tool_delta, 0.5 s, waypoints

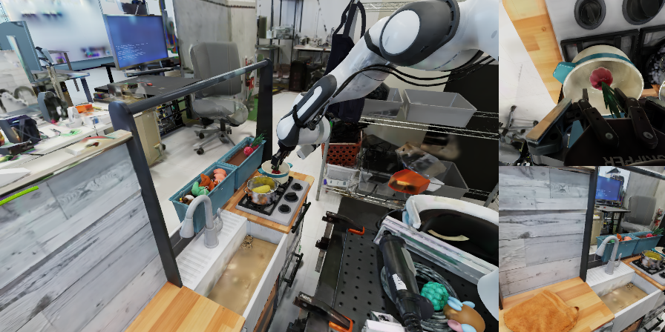R 120 541 906, -24 94 25, -58 6 -81, 46. Camera 644, 0 52 86, 100 0 0

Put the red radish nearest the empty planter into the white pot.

R506506403498503498501
